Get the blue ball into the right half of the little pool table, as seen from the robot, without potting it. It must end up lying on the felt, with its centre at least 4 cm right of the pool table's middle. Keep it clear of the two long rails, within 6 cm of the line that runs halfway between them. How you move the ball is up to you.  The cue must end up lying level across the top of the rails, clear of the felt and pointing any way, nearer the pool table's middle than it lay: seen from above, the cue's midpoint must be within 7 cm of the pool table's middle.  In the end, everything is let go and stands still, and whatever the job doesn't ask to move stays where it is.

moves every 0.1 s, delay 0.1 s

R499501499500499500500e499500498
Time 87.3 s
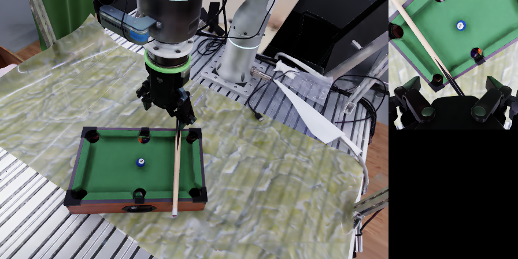C553 R494627351499600499585500447094e549479448

R496505495500495500500e497501491
R491511490500490500500e494503482
R487517485500486499500e490505473
R485522483501483499500e488508468
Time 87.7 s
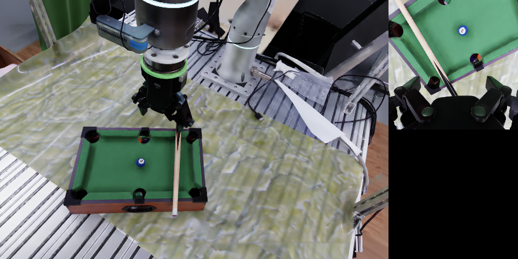C553 R492631347500600499592500461094e547480443

R482525481501483500500e486510465
R481526480500482500500e486511464
R481527482500481500500e486513466
R481526485500484500500e487513468
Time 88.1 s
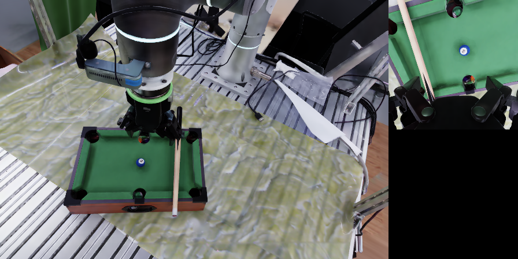C553 R484641340500600499599500490094e542484430

R483524488501486500500e488513472
R486519491501490500500e490511478
R490511493500494500500e494507487
R495504496e498503495
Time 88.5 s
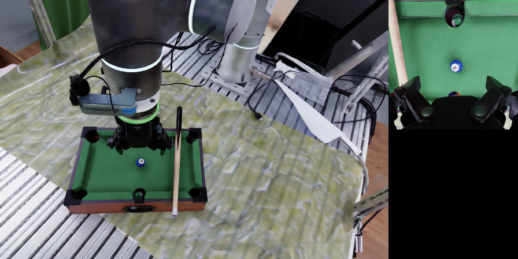C553 R480649337500600501600500506094e538488421

R497500498
R498499499
hold
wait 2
R499506500500500500460
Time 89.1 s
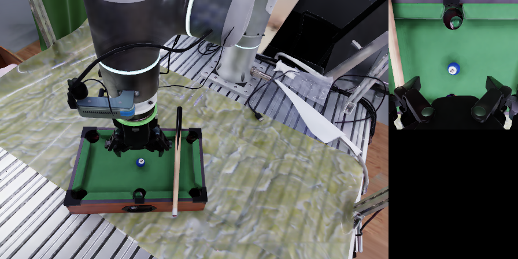C553 R479649337500600500600500507094e537488420

R499511500500500500460
R500515502500500500460
R501515503500500500472
R502511504501501499488
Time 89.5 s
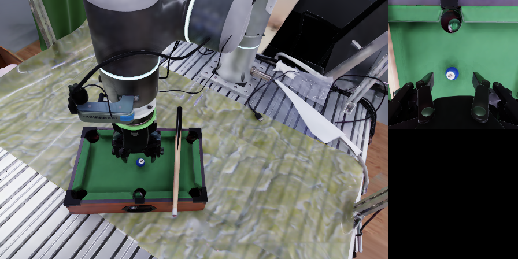C553 R479653336500600499600500507053e537490418

R501510504501500499494
R500509501
R500506500
R501505501
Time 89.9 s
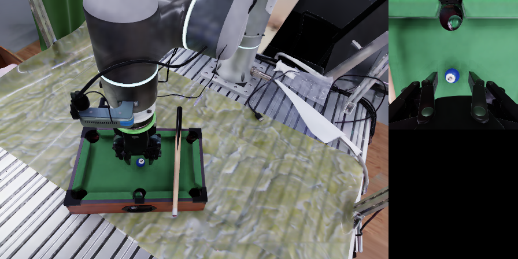C553 R479656336500600500600500506047e536491416

R501505500
R501504501500500500460
R502503502500500500460
R502502502500500500460
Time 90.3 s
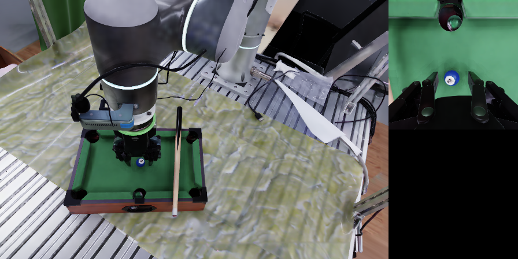C553 R478658336500600499600500506029e535491416

R502501501501500500472
R502501501501500500476
R501501500500500500476
R500496500500500500476
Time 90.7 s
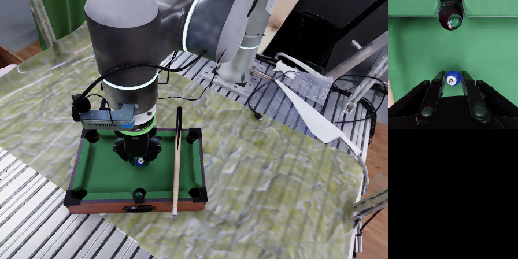C553 R478658336500600500600500506024e536491416

R498492501
R489486499
R480483497
R484487495
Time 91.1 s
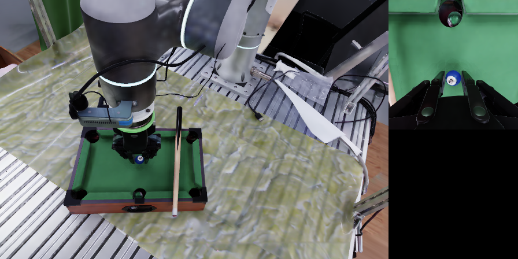C553 R476654337501600501600499507024e535491417

R492493495
R499498498
hold
hold
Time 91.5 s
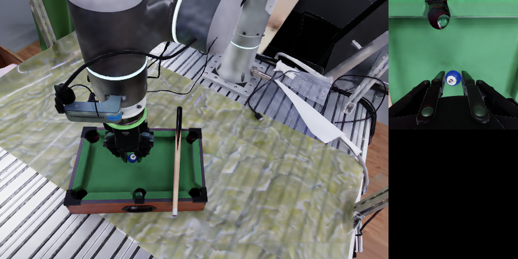C553 R474653337500600500600500506024e535491417

R495500499
R490500499
R486501499
R485501499
R485502499
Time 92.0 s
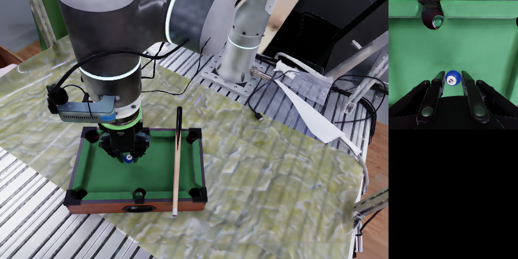C553 R470653336500600500600500507024e533492416

R485502499
R485503499
R485503499
R485505499
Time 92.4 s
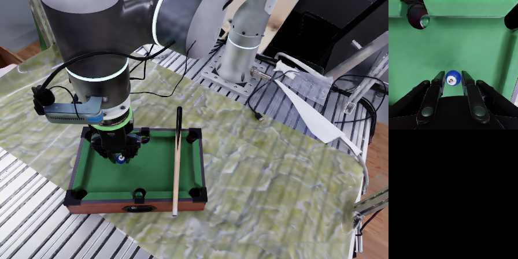C553 R465654336500600500600500507024e531493414

R486506499
R489507500
R492507499
R496505499
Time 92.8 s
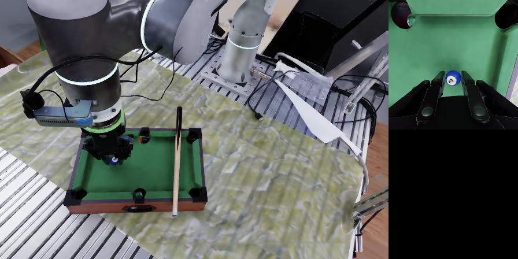C553 R461657336500600500600500506024e529495412

R498503500
R498502500500500500523
R498502501500500500523
R498497501500500500523
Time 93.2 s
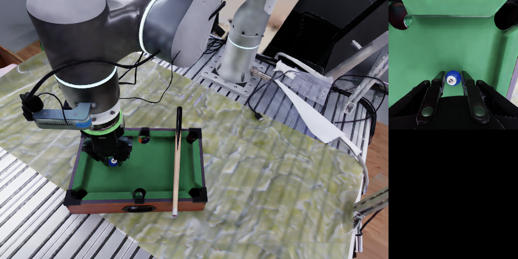C553 R461658336500600500600500507029e529496412

R499493500500500500514
R500483499
R501475499
R511471499
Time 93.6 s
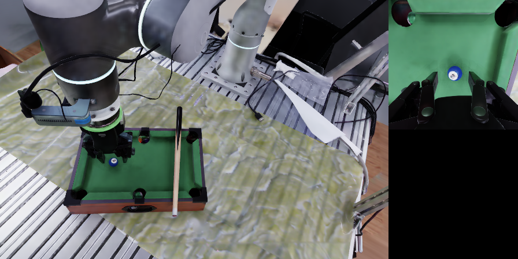C553 R461653337501600501600499507047e530494414

R521472501
R518485502
R509497503
R502503504
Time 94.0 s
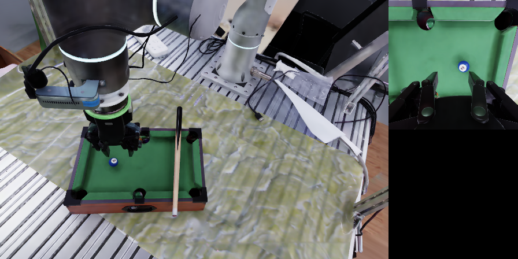C553 R467645336500600500600500507047e534490419

R501502502
R500501501
hold
R512501503500501500500e502497506
R541501510500503499500e507489522
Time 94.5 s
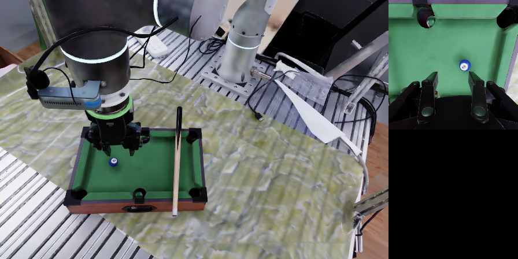C553 R467646337500600500600500505047e535488423

R576501519500503498500e513482540
R594502529500502498500e518479550
R590504535501500500500e520483548
R563506531e515489533
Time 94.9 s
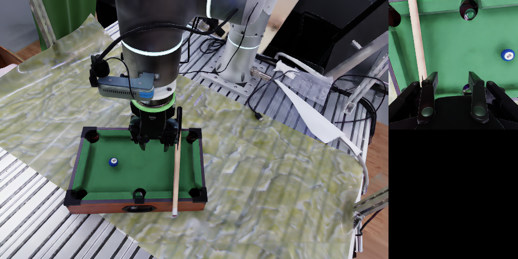C553 R496644344500600498600500497047e539483434

R531506519502497500500e507496515
R507503508
hold
hold
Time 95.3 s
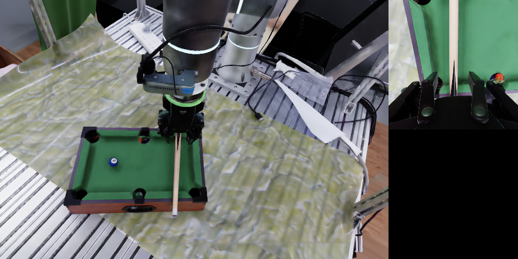C553 R504646349500600500600500500047e542481440

hold
R500505499
R500510499
R501515502
R501516504
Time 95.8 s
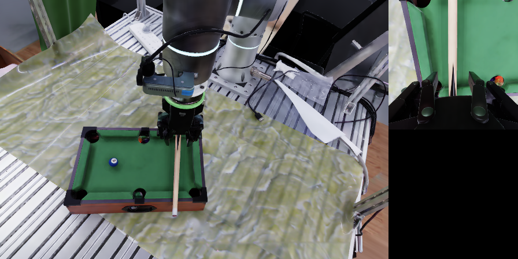C553 R504649348500600499600500500047e541482439

R501511503
R501510503
R500510501
R500508502
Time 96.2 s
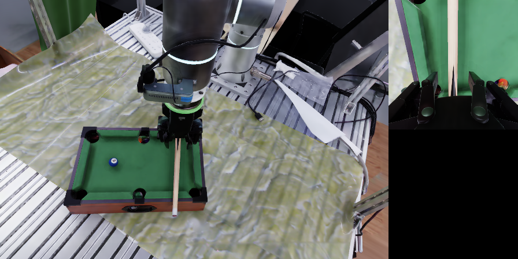C553 R504652348500600500600500500047e539483436

R501506502
R501504500
R501504500500500500460
R500503501500500500460
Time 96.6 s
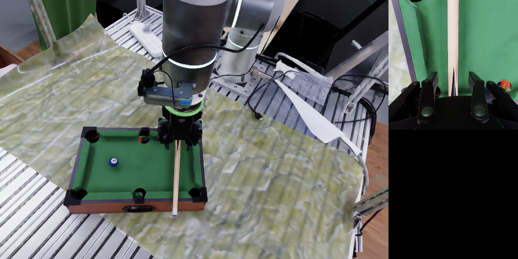C553 R504654348500600500600500500046e539483435

R500502501500500500460
R500501501500500500472
R500501501500500500485
R500501501500500500485
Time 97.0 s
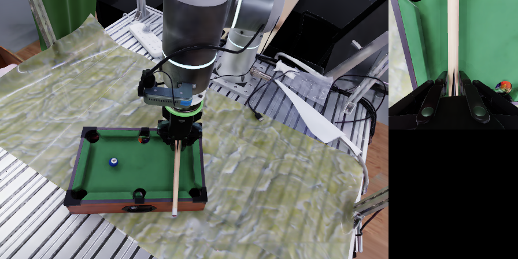C553 R504654348500600499600500500016e539483435

R499496501500500500485
R497492501
R489487499
R481484496
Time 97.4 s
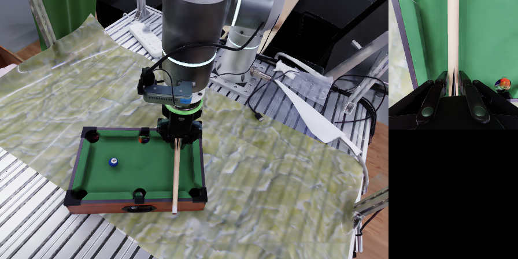C553 R503652350500600501600500500016e539483436

R485488494
R493494495
R499498498
hold
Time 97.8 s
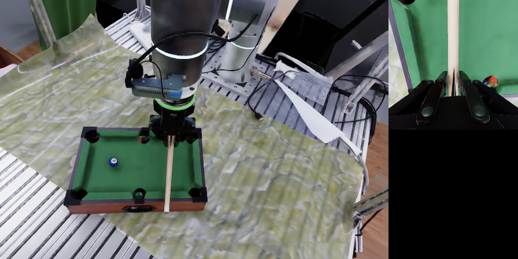C553 R499649348500600500600500500016e539483437

hold
R495500499
R489500499
R485501499500500499490
R484502499500499500490
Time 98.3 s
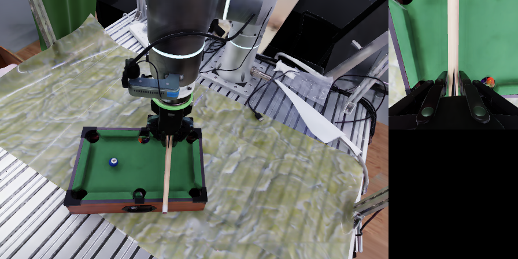C553 R496649348500600500600500501016e538483437

R484503498
R486504498
R486506499
R486507498500500500490
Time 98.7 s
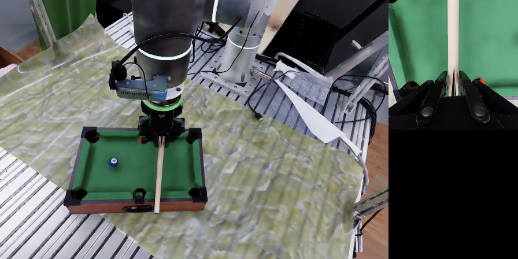C553 R492651348500600500600500501016e536484435

R490507499
R493507499
R496505499
R498504500
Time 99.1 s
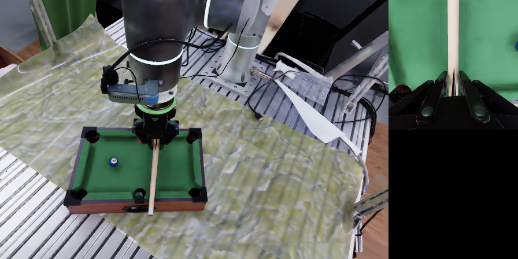C553 R489653348500600500600500501016e534485432

R498502499500500500532
R498501500500500500532
R498497500500500500532
R499493500500500500520
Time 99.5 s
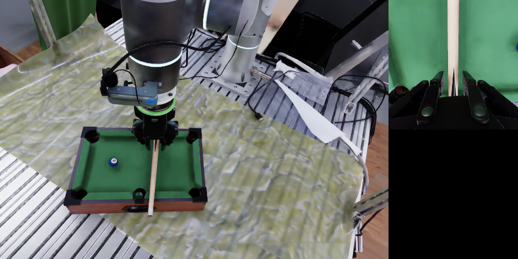C553 R488654348500600500600500502041e534485433

R499477499500500500540
R499464498500500500540
R497456492498500501540
R497455491498500501533
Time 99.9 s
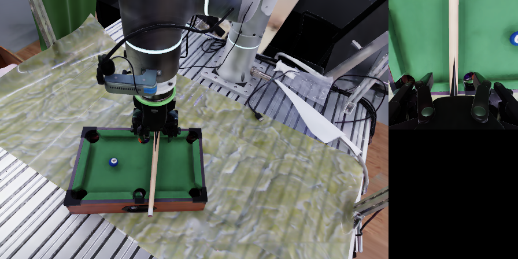C553 R488643349501600501600499501075e537483437

R499473494499500501520
R498489494498500501507
hold
R501501502
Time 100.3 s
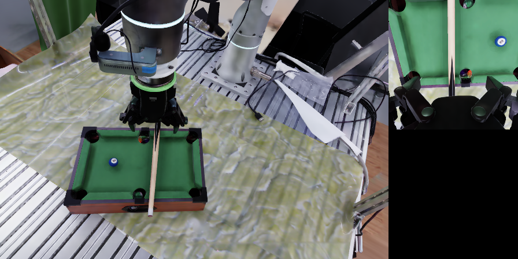C553 R488636348500600500600500501095e540481442

hold
hold
hold
hold
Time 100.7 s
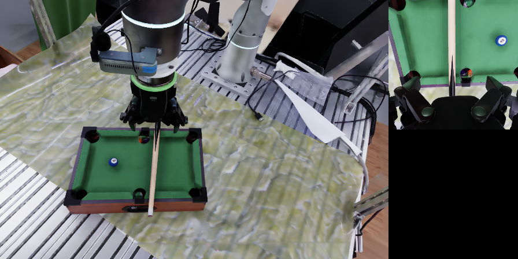C553 R488636348500600500600500501095e540481442

hold
hold
hold
hold
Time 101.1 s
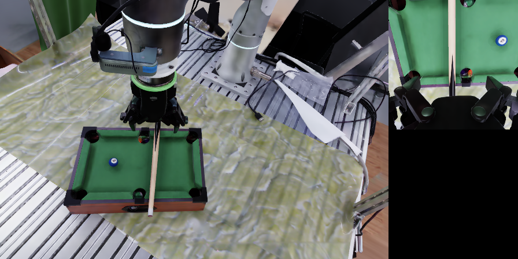C553 R488636348500600500600500501095e540481442

hold
hold
hold
hold
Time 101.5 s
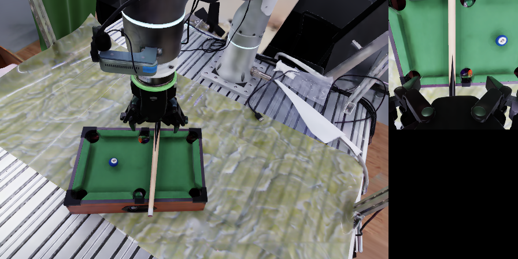C553 R488636348500600500600500501095e540481442

done
